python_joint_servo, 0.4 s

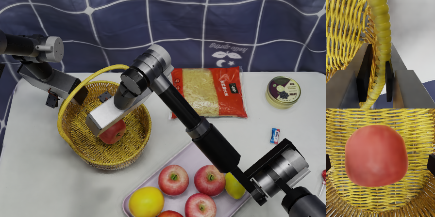R joints 151 -111 -126 -68 27 104 10, 472 118 106, 22 28 -93, 68 -73 -6, 81. L joints 152 -115 87 81 -21 25 -161, 555 246 71, 17 -8 -98, 42 91 0, 9. Camera 74 -16 883, 48 0 -88, 0 -100 0
right.servo_j([2.629, -1.934, -2.197, -1.185, 0.476, 1.823, 0.170])
right.gripper.move(0.081)
left.servo_j([2.645, -2.011, 1.512, 1.419, -0.367, 0.444, -2.817])
left.gripper.move(0.009)

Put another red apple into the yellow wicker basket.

right.servo_j([2.696, -1.841, -2.229, -1.374, 0.662, 2.138, -0.095])
right.gripper.move(0.082)
left.gripper.move(0.003)
